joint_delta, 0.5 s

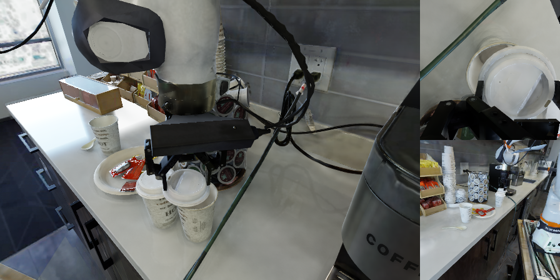R joints -11 8 -44 -126 14 128 -101, 314 -421 139, 1 9 -100, -59 80 7, 79. Camera 2 -615 456, 78 35 -52, 40 -92 -3

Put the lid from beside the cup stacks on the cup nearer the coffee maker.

R497525501518508507491460
